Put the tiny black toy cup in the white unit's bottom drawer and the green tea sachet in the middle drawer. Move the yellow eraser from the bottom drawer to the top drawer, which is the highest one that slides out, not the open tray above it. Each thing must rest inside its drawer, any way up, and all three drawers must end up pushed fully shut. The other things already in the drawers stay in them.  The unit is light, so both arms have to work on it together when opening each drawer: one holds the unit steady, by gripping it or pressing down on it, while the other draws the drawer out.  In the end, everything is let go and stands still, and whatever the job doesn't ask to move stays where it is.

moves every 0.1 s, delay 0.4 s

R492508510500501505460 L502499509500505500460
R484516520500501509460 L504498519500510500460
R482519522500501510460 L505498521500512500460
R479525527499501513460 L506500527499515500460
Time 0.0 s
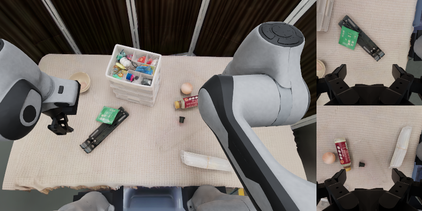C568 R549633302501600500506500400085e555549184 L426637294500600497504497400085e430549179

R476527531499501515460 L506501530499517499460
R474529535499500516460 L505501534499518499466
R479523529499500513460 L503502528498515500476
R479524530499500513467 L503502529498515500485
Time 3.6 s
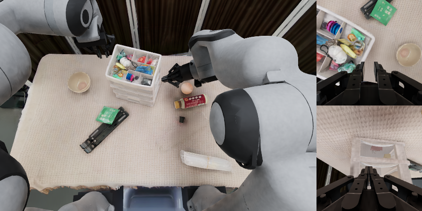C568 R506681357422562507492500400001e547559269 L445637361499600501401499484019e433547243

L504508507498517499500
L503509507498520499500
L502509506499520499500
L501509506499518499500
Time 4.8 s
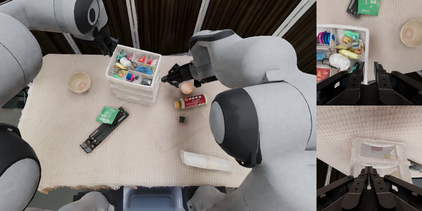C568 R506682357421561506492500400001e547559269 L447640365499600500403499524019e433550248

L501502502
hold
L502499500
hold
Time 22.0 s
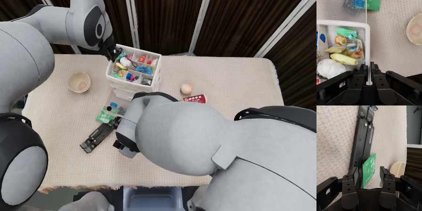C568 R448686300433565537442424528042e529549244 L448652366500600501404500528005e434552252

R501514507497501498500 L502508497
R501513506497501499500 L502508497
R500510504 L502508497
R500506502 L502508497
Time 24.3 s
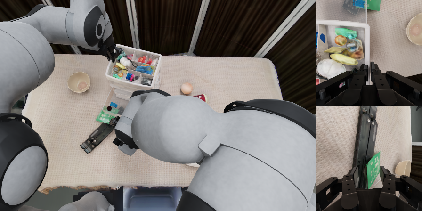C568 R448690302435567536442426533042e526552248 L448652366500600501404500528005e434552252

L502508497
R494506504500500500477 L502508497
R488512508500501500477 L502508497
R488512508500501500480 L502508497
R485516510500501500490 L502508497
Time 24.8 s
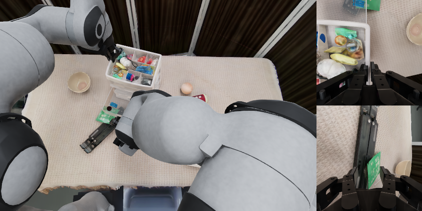C568 R449690302435567536442426533042e527551248 L448652366500600501404500528005e434552252

R483519511e478515512 L502508497
R485518510e477514509 L502508497
R485519510 L502508497
R485519509 L502508497
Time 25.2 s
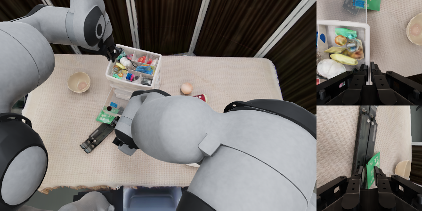C568 R448690302435567536442426533019e526552248 L448652366500600501404500528005e434552252

R486518510 L502508497
R487518512 L502508497
R488518512e478514506 L502508497
R489517511e478513504 L502508497
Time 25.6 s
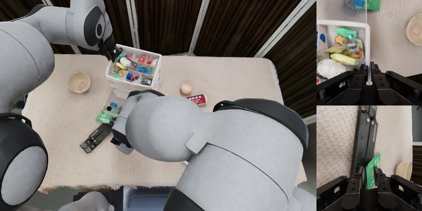C568 R445692303435567536442426533019e523554249 L448652366500600501404500528005e434552252

R490517508 L502508497
R491517506 L502508497
R493515506 L502508497
R495513508 L502508497
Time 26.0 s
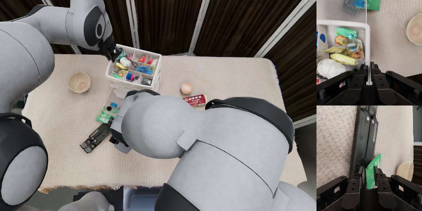C568 R444694305435567536442426533019e520555250 L448652366500600501404500528005e434552252

R495512508 L502508497
R495511507 L502508497
R495510507 L502508497
R495510506 L502508497
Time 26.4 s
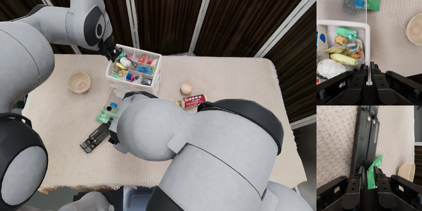C568 R442696304435567536442426533019e518556250 L448652366500600501404500528005e434552252

R495510506 L502508497
R496508504 L502508497
R498506502 L502508497
R500504501 L502508497
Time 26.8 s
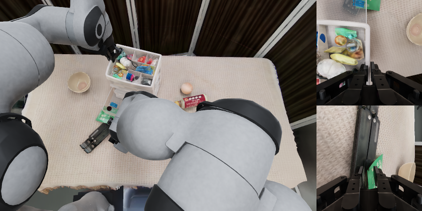C568 R442697305435567536442426533019e517557250 L448652366500600501404500528005e434552252

R501503500 L502508497
R501502500 L502508497
R501501499 L502508497
R501502499 L502508497
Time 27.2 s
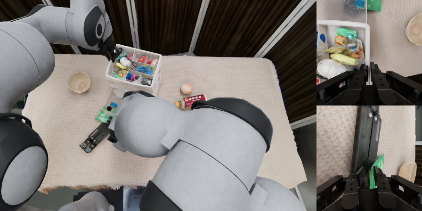C568 R441698306435567536442426533019e515558251 L448652366500600501404500528005e434552252

R502502499 L502508497
R502502499 L502508497
R502502499 L502508497
R502502499 L502508497
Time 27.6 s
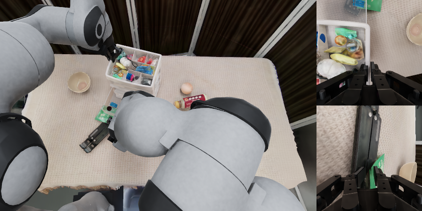C568 R441699307435567536442425533019e515559251 L448652366500600501404500528005e434552252

R502502499 L502508497
R502501499 L502508497
R502499499 L502508497
R502496499 L502508497
R499496500 L502508497
R497496502 L502508497
R494496503e493500492 L502508497
R492496504e491501491 L502508497
R492496504 L502508497
R493496502 L502508497
R495496502499501500481 L502508497
R497497501498501500481 L502508497
R498496501498501500484 L502508497
R498494501498501501493 L502508497
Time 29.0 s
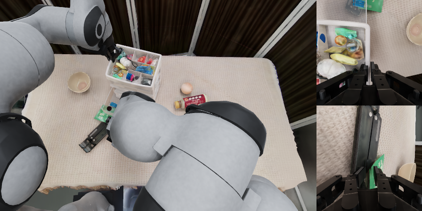C568 R440698307435567537441425532019e513559249 L448652366500600501404500528005e434552252

R501498499 L502508497
R502498498 L502508497
R502498498 L502508497
R502498499 L502508497
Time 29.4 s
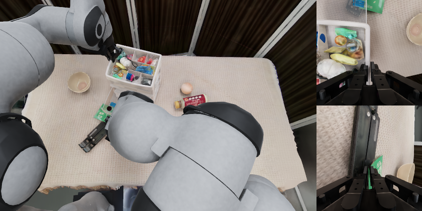C568 R438698308435566537442425531004e512559249 L448652366500600501404500528005e434552252

R502498498 L502508497
R502498498 L502508497
R502498498 L502508497
R501494498503500505497 L502508497
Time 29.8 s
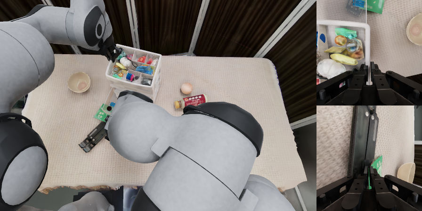C568 R438698308435566537442425533003e512559249 L448652366500600501404500528005e434552252

R500490497506500510497 L502508497
R496485490509497516497 L502508497
R493481483511494520498 L502508497
R490478474511489519498 L502508497
R489477468511486517498 L502508497
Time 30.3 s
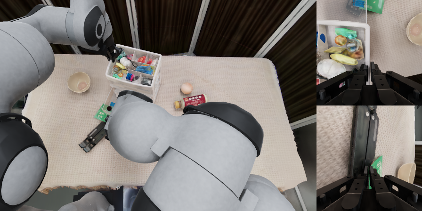C568 R438698308435566537443425533002e513559249 L448652366500600501404500528005e434552252

R487475461509485512499 L502508497
R486473456507485508499 L502508497
R488475467506489506499 L502508497
R494459473505493503499 L502508497
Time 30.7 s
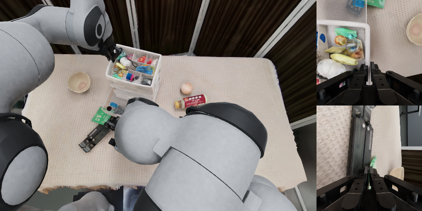C568 R436696303423553535454415525001e513558249 L448652366500600501404500528005e434552252

R500445479505496501499 L502508497
R509433484503499498499 L502508497
R515423486502502496499 L502508497
R516427489501503497499 L502508497
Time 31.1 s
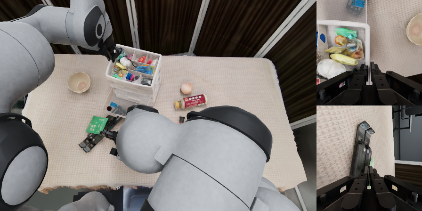C568 R433694292416548526456412518001e515556246 L448652366500600501404500528005e434552252

R516435491501503498499 L502508497
R512455492 L502508497
R507473493 L502508497
R503487494 L502508497
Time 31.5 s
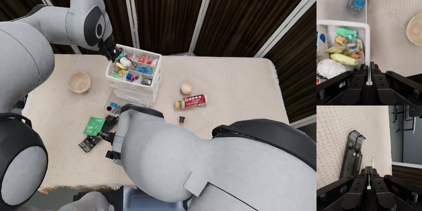C568 R434681288419553526450415518001e524549238 L448652366500600501404500528005e434552252

R501494495 L502508497
R499495496 L502508497
R498494497501499503499 L502508497
R497493497501499503499 L502508497
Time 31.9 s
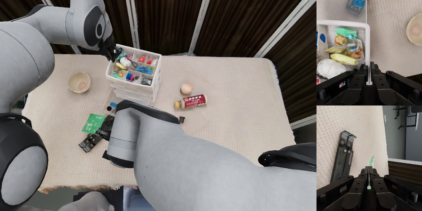C568 R438669287421555529449416519001e535544230 L448652366500600501404500528005e434552252

R498493498501500503499 L502508497
R499494500 L502508497
R500496501 L502508497
R501498502 L502508497
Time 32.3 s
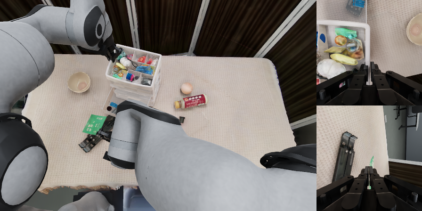C568 R438669286421555528448417519001e535544230 L448652366500600501404500528005e434552252

R501499502 L502508497
L502508497
L502508497
L502508497
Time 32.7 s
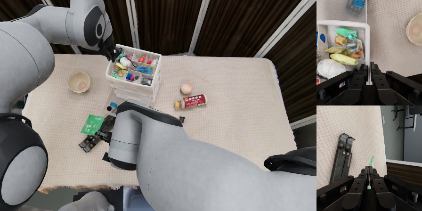C568 R437667286420553528450415518001e536544229 L448652366500600501404500528005e434552252

L502508497
L502508497
L502508497
L502508497
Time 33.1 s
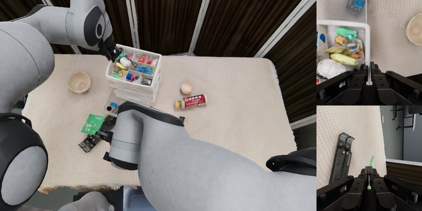C568 R438667286420553528451415519001e537544229 L448652366500600501404500528005e434552252

R509491510503500500499 L502508497
R519481520506501501499 L502508497
R528475528506502501499 L502508497
R536473531506502501499 L502508497
R539473531505502501499 L502508497
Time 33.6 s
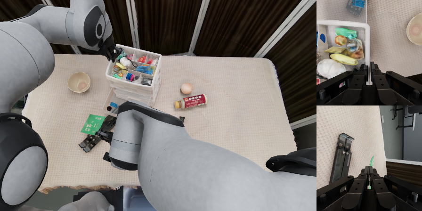C568 R438667286420553529451415519001e537544229 L448652366500600501404500528005e434552252

R530480520503502501499 L502508497
R531486518500503500499 L502508497
R532490518497504499499 L502508497
R538493523496505497499 L502508497
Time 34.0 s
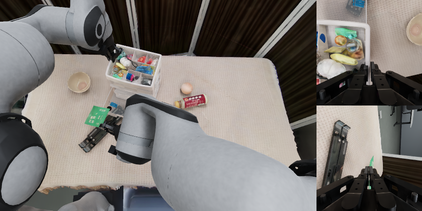C568 R443662293420550533452414516001e541543228 L448652366500600501404500528005e434552252

R531494519496505497499 L502508497
R531498519495505497499 L502508497
R528501516494505496499 L502508497
R528504515494505496499 L502508497
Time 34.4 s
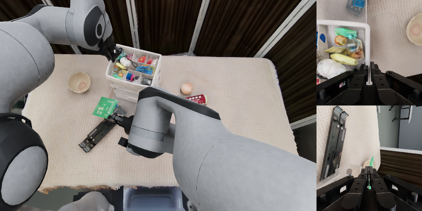C568 R453657301421549538453413515001e548542225 L448652366500600501404500528005e434552252

R525504514494505496499 L502508497
R522504512495505496499 L502508497
R516502508496503497499 L502508497
R513503506496503497499 L502508497
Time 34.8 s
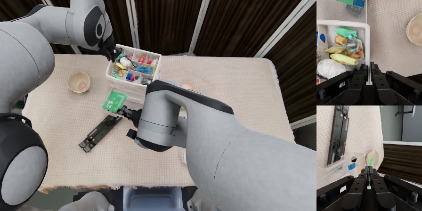C568 R461656307425552540452415520001e551541224 L448652366500600501404500528005e434552252

R511504505496503497499 L502508497
R511506506496503497499 L502508497
R511507506496503497499 L502508497
R511508507496503496499 L502508497
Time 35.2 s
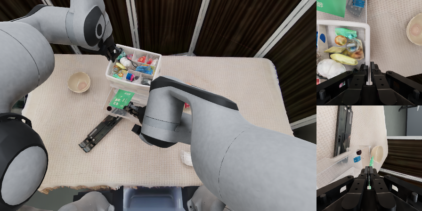C568 R466657310427555542451416524001e552541224 L448652366500600501404500528005e434552252

R511509507496503496499 L502508497
R510509507496502496499 L502508497
R507508506497501497499 L502508497
R506507505497501497499 L502508497
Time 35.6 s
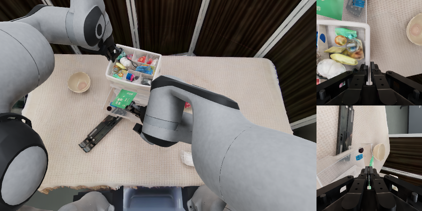C568 R468658311429556542451417527001e552541224 L448652366500600501404500528005e434552252

R505507505497501497499 L502508497
R504506505497501497499 L502508497
R504506505497501497499 L502508497
R502505504 L502508497
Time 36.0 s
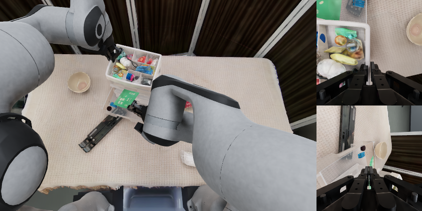C568 R470659311430557543450418529001e552542224 L448652366500600501404500528005e434552252

R500503504 L502508497
R497501503 L502508497
R496500502 L502508497
R497500500 L502508497
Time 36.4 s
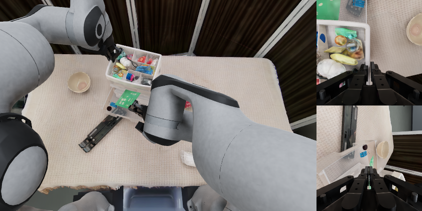C568 R471660312431559542449419530001e552542225 L448652366500600501404500528005e434552252

L502508497
L502508497
L502508497
L502508497
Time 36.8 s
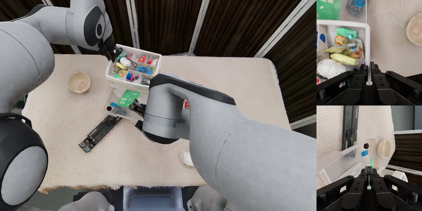C568 R471660313432560542448420531001e551542226 L448652366500600501404500528005e434552252

L502508497
L502508497
R501503498501494502499 L502508497
R501506496502489504499 L502508497
R501513495502487506499 L502508497
R501520493501488506499 L502508497
R502527493501492504499 L502508497
R501530495501495503499 L502508497
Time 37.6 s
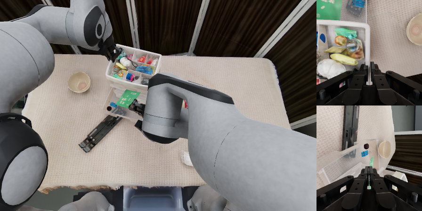C568 R471661313431560541447420529001e550542226 L448652366500600501404500528005e434552252

R501528497502496502499 L502508497
R501526499502498502499 L502508497
R501522501502499502499 L502508497
R501520502503500502499 L502508497
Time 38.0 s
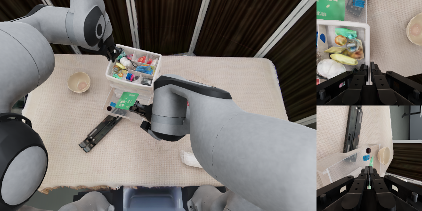C568 R471665312426557534448418524001e549542229 L448652366500600501404500528005e434552252

R500513504503500502499 L502508497
R500507505503500502499 L502508497
R500502505503500502499 L502509497
R500502504503500502499 L502509497
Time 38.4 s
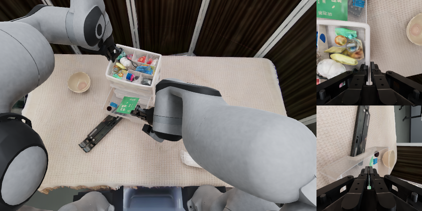C568 R471673311425558531447419524001e544543234 L448652366500600501404500528005e434552252

R500502503503500501518 L502508497
R499503503503500501518 L502508497
R499503502503500501516 L502508497
R501508498502499500507 L502508497
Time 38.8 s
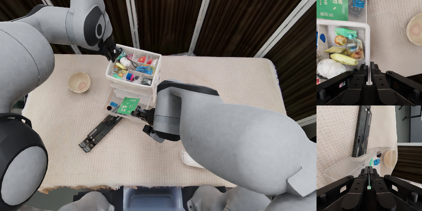C568 R471675311425558532448418524001e542544235 L448652366500600501404500528005e434552252

R503511496 L502508497
R503511496 L502509497
R503511496 L502508497
R503511496 L502508497
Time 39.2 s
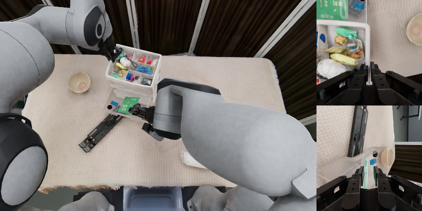C568 R471673313424556533449417523019e543544235 L448652366500600501404500528005e434552252

R503511496 L502508497
R503511496 L502508497
R503511496 L502508497
R507505494 L502509497
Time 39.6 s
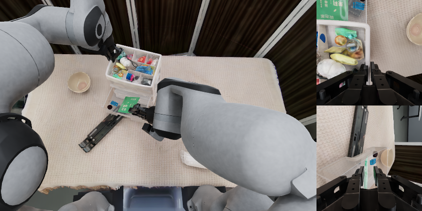C568 R471673313424556533449417522019e543544235 L448652366500600501404500528005e434552252

R512498492 L502508497
R515492490 L502508497
R519487489 L502508497
R518487489 L502509497
R514487491 L502508497
R509488493 L502508497
R506489495 L502508497
R505489496 L502508497
R504490497 L502508497
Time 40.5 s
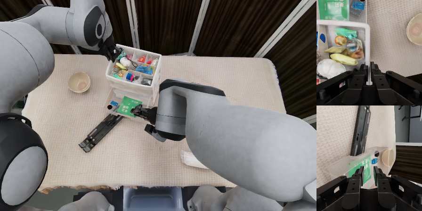C568 R473672311425557533447418522019e545543233 L448652366500600501404500528005e434552252

R504490497 L502508497
R503492498 L502508497
R501495498 L502508497
R500499498 L502508497
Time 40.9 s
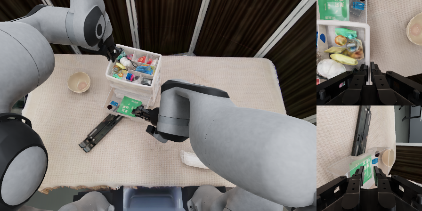C568 R475672310425557533447418522019e547543232 L448652366500600501404500528005e434552252

R499501499 L502508497
R498503500 L502508497
R498503500 L502508497
R498503501 L502508497
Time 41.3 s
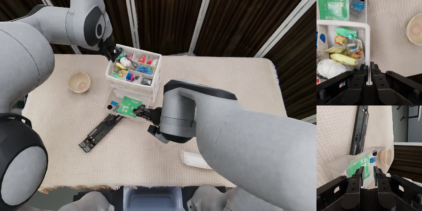C568 R476669310424556533449417522019e549542230 L448652366500600501404500528005e434552252

R499503501 L502508497
R499503502 L502508497
R499503502 L502508497
R499503502 L502508497
R499502502 L502508497
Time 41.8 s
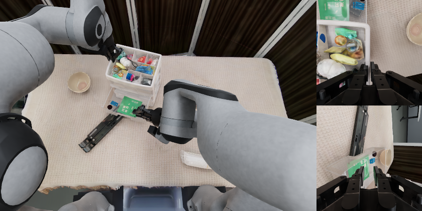C568 R475669309424555533449417521019e550542229 L448652366500600501404500528005e434552252

R499502502 L502508497
R499501503 L502508497
R499500503 L502508497
R499499503 L502508497
R499499502 L502508497
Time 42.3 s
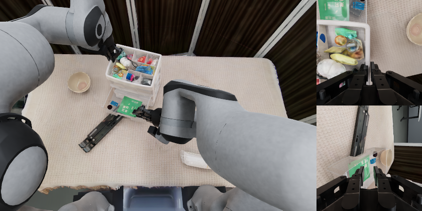C568 R476669309424556533448417522019e550542230 L448652366500600501404500528005e434552252

L502508497
L502508497
L502508497
L502508497
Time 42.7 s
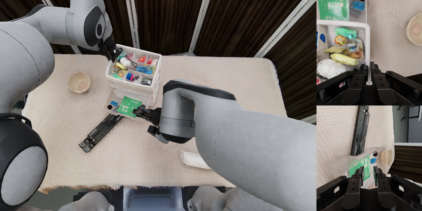C568 R475670310424556533448417522019e549542230 L448652366500600501404500528005e434552252

R498494486499503500481 L502508497
R496488472498505499481 L502508497
R496487471498505499483 L502508497
R497489460498505498493 L502508497
R501494454496507497500 L502508497
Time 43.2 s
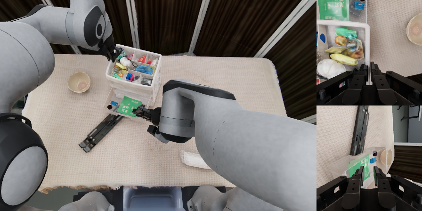C568 R475669310424556533448417522018e549542230 L448652366500600501404500528005e434552252

R504499452496507497500 L502508497
R510513464497506495500 L502508497
R516525479499505494499 L502508497
R518530491500504494499 L502508497
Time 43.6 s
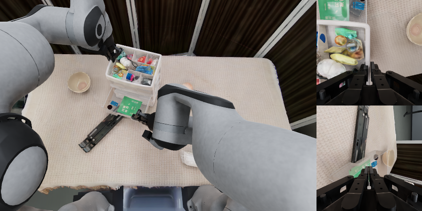C568 R473669304428559535448420528001e550542227 L448652366500600501404500528005e434552252

R519527506502504494499 L502508497
R518523518503504495499 L502508497
R514514526504503497499 L502508497
R510507531504502498499 L502508497
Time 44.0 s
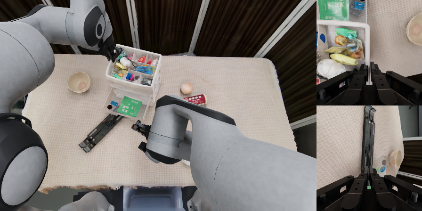C568 R474673294433564537447424536001e551542224 L448652366500600501404500528005e434552252

R509503536504501499499 L502508497
R510502540503499500499 L502508497
R512501544 L502508497
R512501546 L502508497
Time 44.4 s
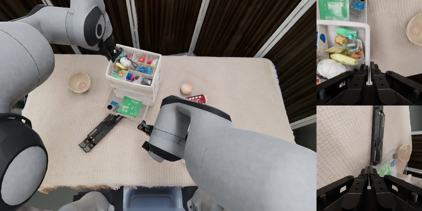C568 R479679297438568540445426539001e547542228 L448652366500600501404500528005e434552252

R512502546 L502508497
R510502543 L502508497
R507502532 L502508497
R506502527 L502508497
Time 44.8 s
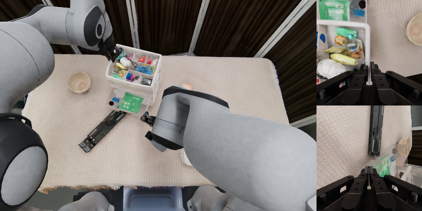C568 R482679308439567541444426538001e545543232 L448652366501600501404500528005e434552252

R505502523 L502508497
R504502521 L502508497
R504501517 L502508497
R503501515 L502508497
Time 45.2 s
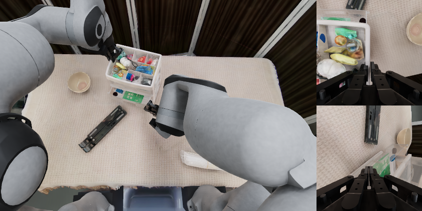C568 R486679319439567542444426538001e542544237 L448652366501600501404500528005e434552252

R503501513 L502508497
R503501512 L502508497
R503500513 L502508497
R503500513 L502508497
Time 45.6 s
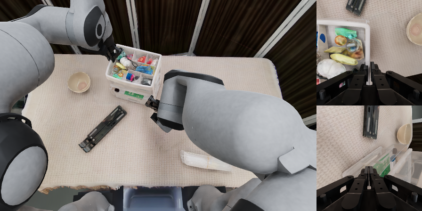C568 R487679324439567542444426538001e541545239 L448652366501600501404500528005e434552252

R503500513 L502508497
R503500510 L502508497
R502500507 L502508497
R501500505 L502508497
